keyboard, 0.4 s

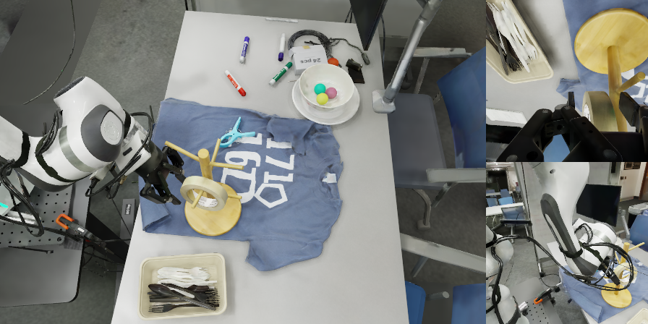R -144 809 320, 49 83 -26, 28 14 95, 56. Camera 997, 1 90 44, 100 -1 0

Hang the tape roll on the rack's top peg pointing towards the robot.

> w1 x40
